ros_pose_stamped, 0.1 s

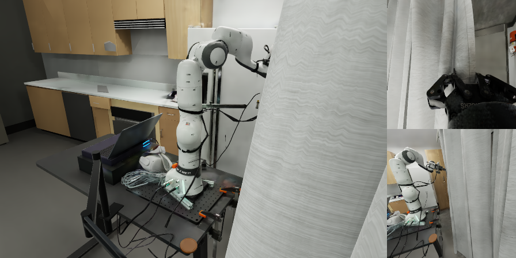R 506 366 542, 80 -40 -45, 40 91 -11, 46. Camera 557 -842 750, -50 78 -37, 84 54 0
pose: {position: {x: 0.5065, y: 0.3660, z: 0.5419}, orientation: {x: 0.146, y: 0.839, z: -0.153, w: 0.501}}
gripper: {position: 0.0460}

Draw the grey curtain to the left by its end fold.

pose: {position: {x: 0.5133, y: 0.4482, z: 0.5216}, orientation: {x: 0.115, y: 0.840, z: -0.147, w: 0.509}}
gripper: {position: 0.0059}
